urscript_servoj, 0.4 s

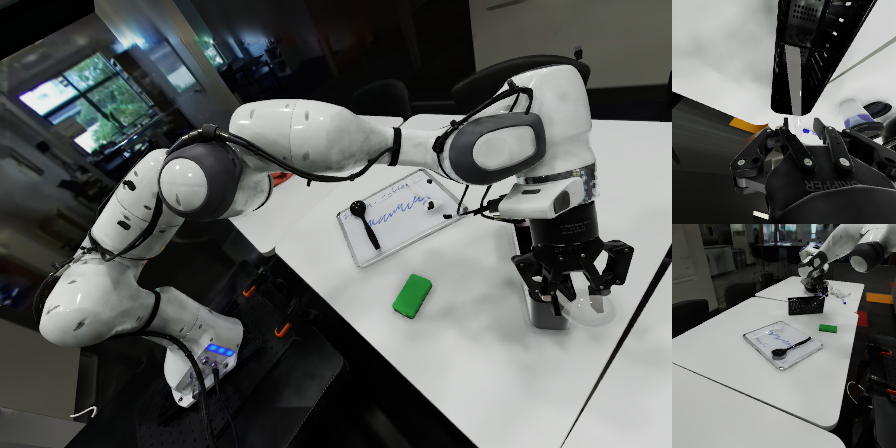R joints -22 71 -39 -54 5 112 98, 490 -594 123, -40 -32 -86, 63 -78 0, 48. Camera 217 -627 620, 29 72 -63, 65 -63 -42
servoj([-0.3808, 1.2397, -0.6838, -0.9412, 0.0935, 1.9543, 1.7129])
rq_move(117)

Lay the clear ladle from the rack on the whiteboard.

servoj([-0.3671, 1.2223, -0.7016, -0.9730, 0.1079, 1.9640, 1.7031])
